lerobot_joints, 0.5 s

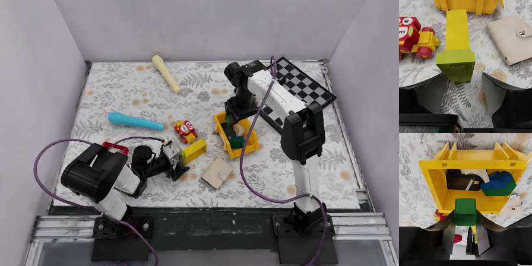R joints 28 123 112 -78 1 96, 366 -80 111, 3 -1 -100, -93 -36 -3, 31. L joints -24 94 6 64 34 14, 238 105 25, 48 -81 -33, -86 -51 0, 64. Camera -174 35 950, 50 1 -87, -1 -100 -1
{"right_j1.pos": 27.6, "right_j2.pos": 123.3, "right_j3.pos": 112.4, "right_j4.pos": -77.6, "right_j5.pos": 0.9, "right_j6.pos": 96.3, "right_grip.pos": 34, "left_j1.pos": -23.8, "left_j2.pos": 93.6, "left_j3.pos": 6.5, "left_j4.pos": 63.7, "left_j5.pos": 33.8, "left_j6.pos": 13.6, "left_grip.pos": 69}

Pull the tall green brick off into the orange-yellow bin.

{"right_j1.pos": 28.7, "right_j2.pos": 126.2, "right_j3.pos": 100.6, "right_j4.pos": -62.8, "right_j5.pos": 1.2, "right_j6.pos": 96.6, "right_grip.pos": 0, "left_j1.pos": -14.4, "left_j2.pos": 55.4, "left_j3.pos": 28.6, "left_j4.pos": -10.0, "left_j5.pos": 35.2, "left_j6.pos": 18.9, "left_grip.pos": 77}
